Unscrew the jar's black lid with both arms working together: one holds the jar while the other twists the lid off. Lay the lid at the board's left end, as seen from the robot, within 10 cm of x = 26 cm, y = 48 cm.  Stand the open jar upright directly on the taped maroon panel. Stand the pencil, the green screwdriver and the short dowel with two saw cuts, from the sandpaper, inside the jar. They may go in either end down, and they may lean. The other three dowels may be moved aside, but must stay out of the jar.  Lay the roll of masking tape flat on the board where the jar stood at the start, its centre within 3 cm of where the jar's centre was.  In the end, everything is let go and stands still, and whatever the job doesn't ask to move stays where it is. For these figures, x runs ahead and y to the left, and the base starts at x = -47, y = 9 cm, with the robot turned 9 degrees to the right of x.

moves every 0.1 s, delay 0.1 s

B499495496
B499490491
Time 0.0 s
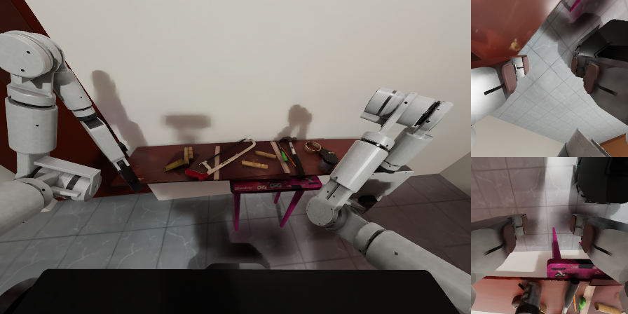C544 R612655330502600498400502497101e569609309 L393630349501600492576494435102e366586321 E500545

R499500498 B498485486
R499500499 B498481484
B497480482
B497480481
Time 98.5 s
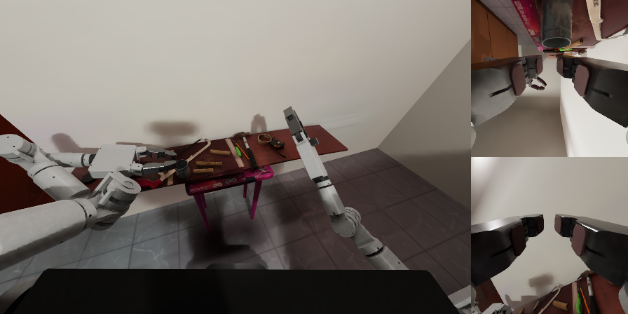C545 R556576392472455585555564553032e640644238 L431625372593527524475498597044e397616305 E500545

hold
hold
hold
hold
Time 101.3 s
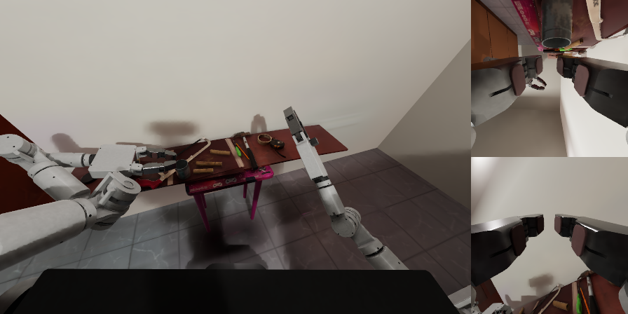C545 R556576392472455585555564553032e640644238 L431625372593527524475498597045e397616305 E500545

hold
hold
L500499500500500500505
hold
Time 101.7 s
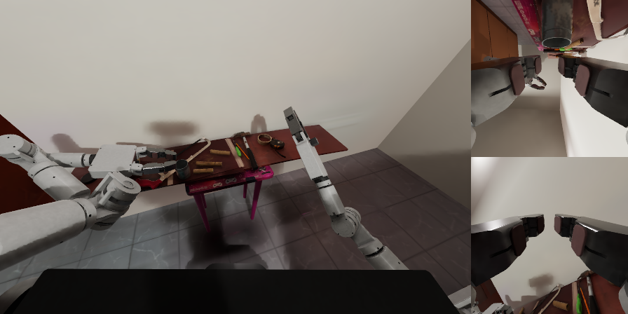C545 R556576392472455585555564553033e640644238 L431625372593527524475498597047e397616305 E500545

hold
L500500500500500500505
hold
hold
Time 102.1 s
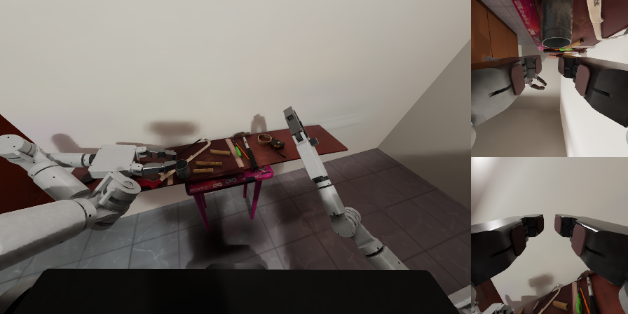C545 R556576392472455585555564553032e640644238 L431625372593527524475498597044e397616305 E500545

hold
hold
hold
hold
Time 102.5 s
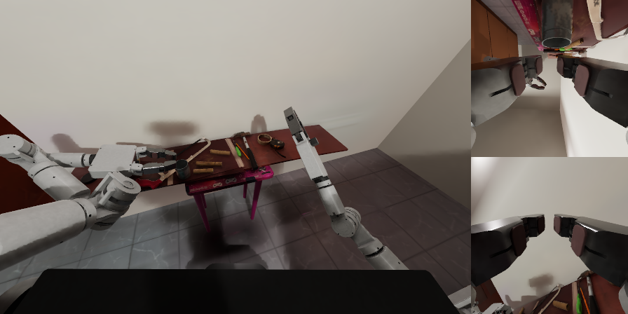C545 R556576392472455585555564553032e640644238 L431625372593527524475498597044e397616305 E500545

hold
hold
hold
hold
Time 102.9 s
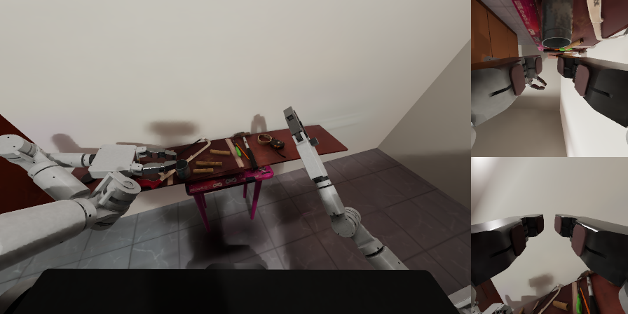C545 R556576392472455585555564553032e640644238 L431625372593527524475498597046e397616305 E500545

hold
hold
hold
hold
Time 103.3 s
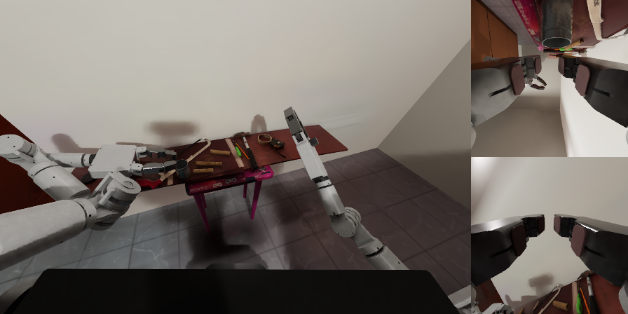C545 R556576392472455585555564553032e640644238 L431625372593527524475498597046e397616305 E500545

hold
hold
hold
hold
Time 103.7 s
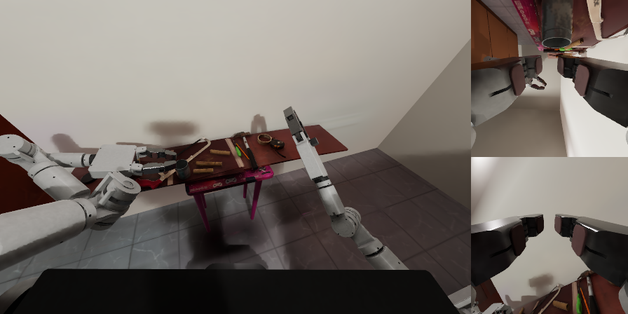C545 R556576392472455585555564553033e640644238 L431625372593527524475498597043e397616305 E500545

L500500500500500500505
hold
hold
L500500500500500500506
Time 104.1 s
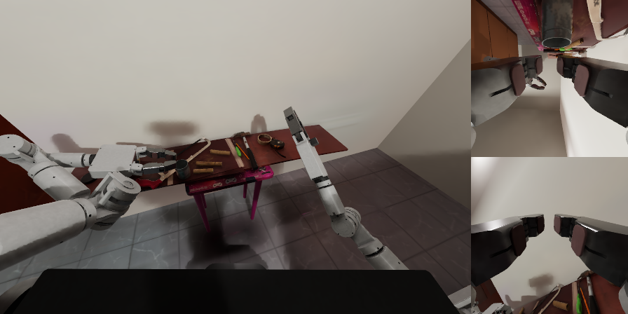C545 R556576392472455585555564553032e640644238 L431625372593527524475498597045e397616305 E500545

hold
hold
L500499500500500500505
hold
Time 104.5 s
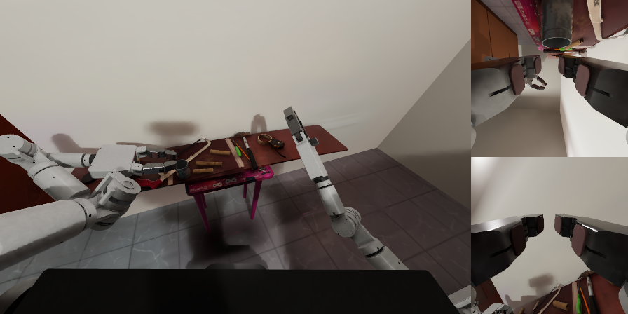C545 R556576392472455585555564553034e640644238 L431625372593527524475498597048e397616305 E500545

hold
L500500500500500500506
hold
hold
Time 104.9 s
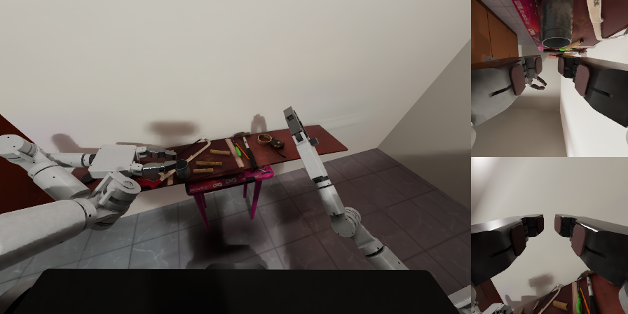C545 R556576392472455585555564553032e640644238 L431625372593527524475498597043e397616305 E500545

L500500500500500500506
hold
hold
L502499500500500501505e501499501
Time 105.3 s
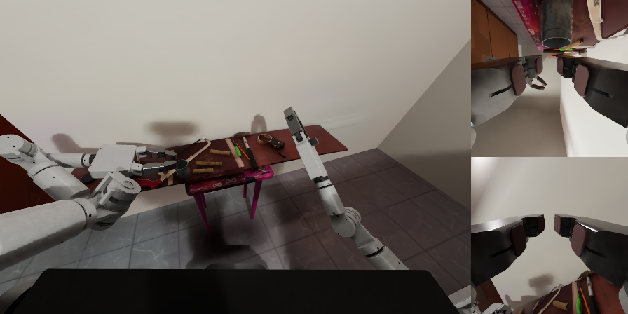C545 R556576392472455585555564553033e640644238 L431625372593527524475498597044e397616305 E500545

L508500501499502502500e502497502
L517500501497505503500e502494505
L525501501495507505500e503491508
L531502501494509508500e505487510
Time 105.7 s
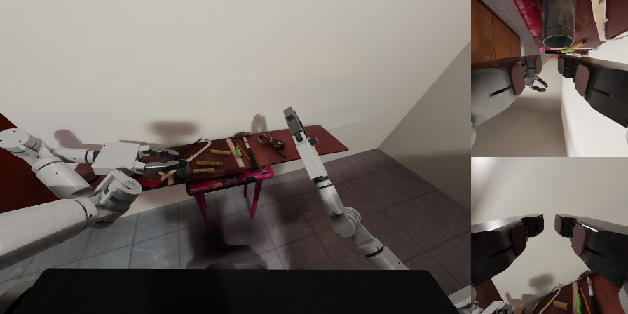C545 R556576392472455585555564553032e640644238 L435625372593531519480500598047e397615307 E500545

L535503500493511510500e505484513
L537505498493511513500e507482514
L538508497493511516500e509480514
L538510496493511518500e510478515
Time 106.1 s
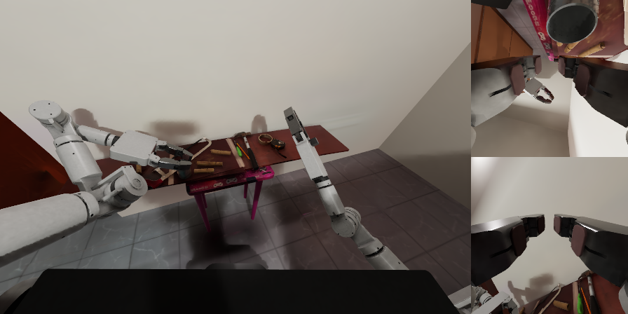C545 R556576392472455585555564553032e640644238 L450627372588547502494509599045e400608312 E500545

L534512496494509520500e512476515
L529514497496508522500e514475514
L524516498498507524500e514473514
L517516500499505525500e515472513
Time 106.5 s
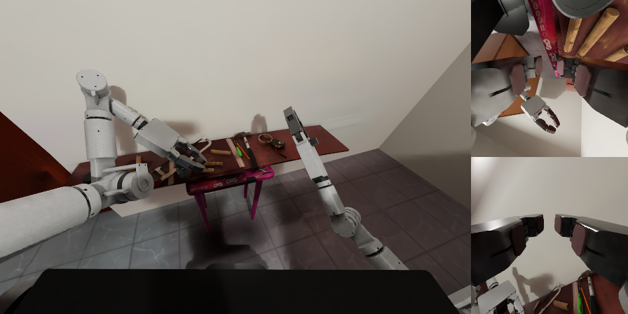C545 R556576392472455585555564553033e640644238 L464633370569571487502516599043e405599318 E500545

L510515504501504525505e515471512
L505512508504503524500e515472510
L500510511505501523500e515474508
L496507513506500522505e515476506
